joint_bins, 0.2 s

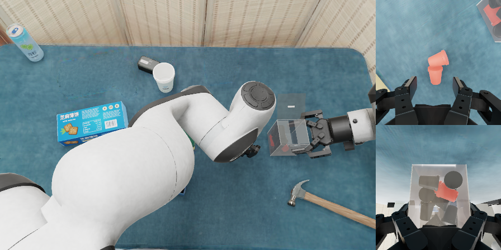R joints -39 44 13 -100 40 102 -9, 544 -337 62, -6 86 -50, -100 -6 1, 76. L joints -25 35 -14 -105 12 138 -61, 504 -148 64, 0 1 -100, -51 -86 -1, 56. Camera 245 -27 865, 38 2 -93, 4 -100 0

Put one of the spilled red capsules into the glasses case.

128 128 129 128 128 128 129 106 128 128 128 128 128 127 128 167
